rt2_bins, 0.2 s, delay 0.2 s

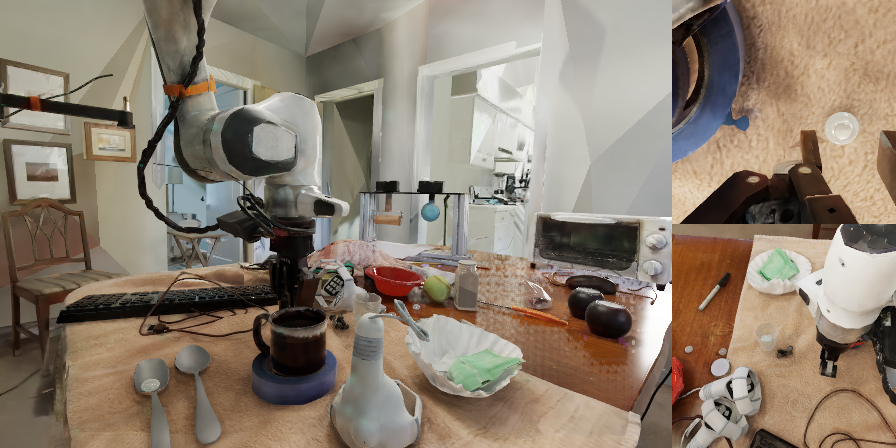R 452 18 39, -1 1 -100, 15 99 0, 31. Camera 159 -415 242, 66 74 -9, 75 -66 2

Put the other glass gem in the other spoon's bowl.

0 128 128 128 128 128 128 164
